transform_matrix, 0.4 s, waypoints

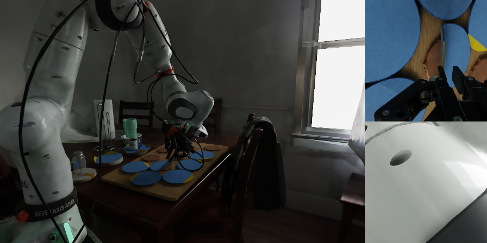R 491 90 68, -14 53 -84, -21 81 55, 18. Camera -123 -622 437, 69 69 -21, 70 -71 -4
matrix: -0.968 -0.205 -0.144 0.491 -0.250 0.812 0.527 0.090 0.008 0.546 -0.838 0.068; gripper: 0.018

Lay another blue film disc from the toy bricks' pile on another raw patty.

matrix: -0.966 -0.215 -0.142 0.494 -0.258 0.813 0.521 0.084 0.004 0.541 -0.841 0.078; gripper: 0.029
